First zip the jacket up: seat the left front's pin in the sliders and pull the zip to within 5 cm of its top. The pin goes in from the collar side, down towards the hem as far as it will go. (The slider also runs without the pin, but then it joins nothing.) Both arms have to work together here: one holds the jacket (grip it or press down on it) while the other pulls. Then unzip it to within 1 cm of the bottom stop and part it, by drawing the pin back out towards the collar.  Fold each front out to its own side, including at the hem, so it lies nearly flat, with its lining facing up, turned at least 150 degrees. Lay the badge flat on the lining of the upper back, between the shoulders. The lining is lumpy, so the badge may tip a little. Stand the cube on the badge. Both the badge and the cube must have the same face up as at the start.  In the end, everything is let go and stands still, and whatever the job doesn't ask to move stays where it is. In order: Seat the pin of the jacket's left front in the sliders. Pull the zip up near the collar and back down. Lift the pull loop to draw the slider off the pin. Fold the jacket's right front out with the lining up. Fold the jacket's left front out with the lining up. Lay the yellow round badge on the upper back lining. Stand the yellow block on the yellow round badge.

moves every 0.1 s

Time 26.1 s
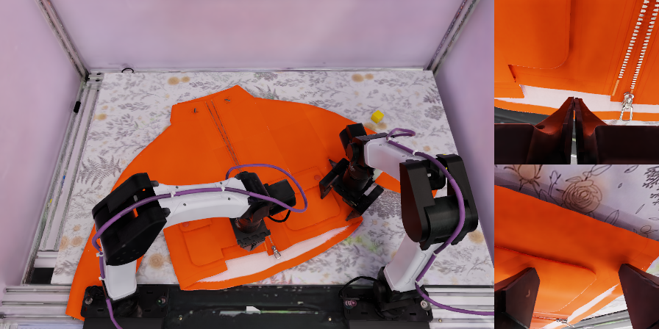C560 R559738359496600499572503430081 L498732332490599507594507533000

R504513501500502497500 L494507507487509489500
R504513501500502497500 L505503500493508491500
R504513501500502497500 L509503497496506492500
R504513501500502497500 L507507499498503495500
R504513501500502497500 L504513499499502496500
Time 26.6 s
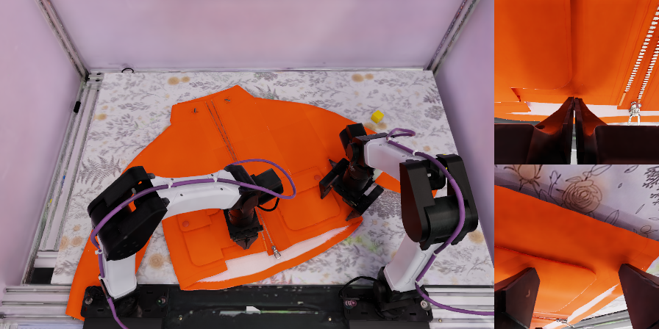C560 R559738359496600499572503430081 L497734333497600500596503527000

R504513501500502497500 L503515500499501497500
R504513501500502497500 L503517500
R504513501500502497500 L503512501
R504513501500502497500 L501511501
R504513501500502497500 L499511506
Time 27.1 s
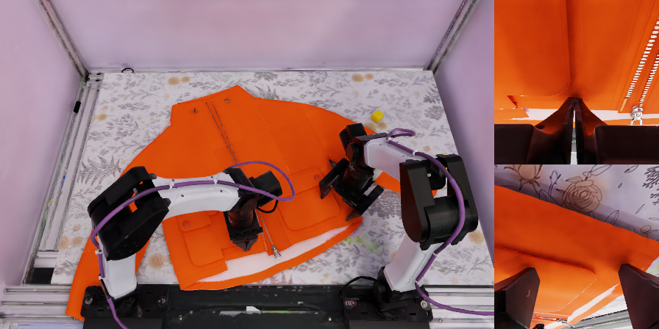C560 R559738359496600499572503430081 L497736332499600500597501526000

R504513501500502497500 L498511511
R504513501500502497500 L496511516499498500500
R504513501500502497500 L495511522
R504513501500502497500 L495510522
R504513501500502497500 L496510521
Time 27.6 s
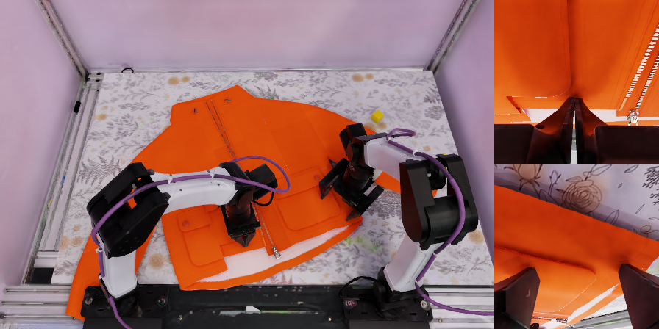C560 R559738359496600499572503430081 L496737335502600497596499527000

R504513501500502497500 L497511517501499503500
R504513501500502497500 L498510513501499503500
R504513501500502497500 L498510511501499503500
R504513501500502497500 L498510511502499502500
R504513501500502497500 L498510511502499502500
R504513501500502497500 L498511511502499502500
R504513501500502497500 L498511511502499502500
R504513501500502497500 L498511510502499502500
R504513501500502497500 L498511511502499502500
R504513501500502497500 L498511511502499502500
R504513501500502497500 L498511511502499502500
R504513501500502497500 L498510511502499502500
R504513501500502497500 L498510511502499502500
R504513501500502497500 L498511511502499502500
R504513501500502497500 L498511511502499502500
R504513501500502497500 L501510510502497502500
R504513501500502497500 L505510510502495502500
R504513501500502497500 L510509509502491502500
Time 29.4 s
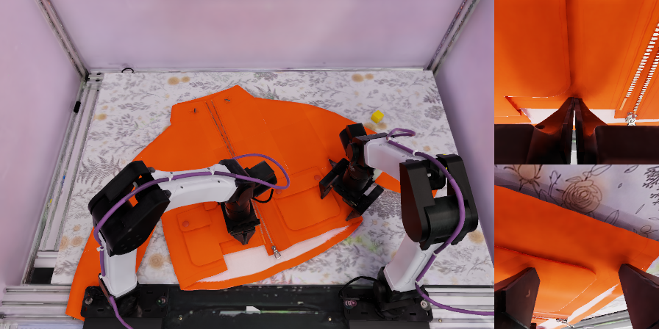C560 R559738359496600499572503430081 L496737337501600497596500528000

R504513501500502497500 L516508508502487502500
R504513501500502497500 L519508508502486502500
R504513501500502497500 L521507509503486501500
R504513501500502497500 L520507510504489499500
R504513501500502497500 L519507511504492498500
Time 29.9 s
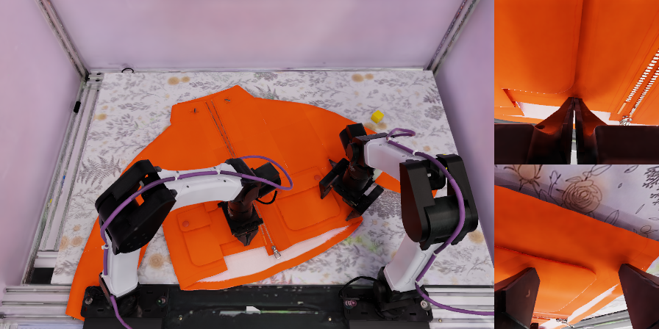C560 R559738359496600499572503430081 L497736336496600494593506537000

R504513501500502497500 L520507508505494497500
R504513501500502497500 L521507504505495496500
R504513501500502497500 L522507500505496496500
R504513501500502497500 L522507497504497496500
R504513501500502497500 L515507500504497497500
